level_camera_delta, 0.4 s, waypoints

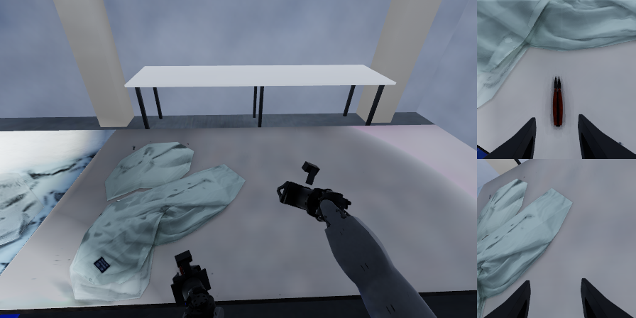R 156 534 566, -35 49 80, 88 47 10, 44. L -167 728 400, -42 50 76, 88 1 48, 37. Base. Camera 828, 0 58 81, 100 0 0

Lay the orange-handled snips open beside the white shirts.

R497501499500500500501 L500502499500500500501 B500500500
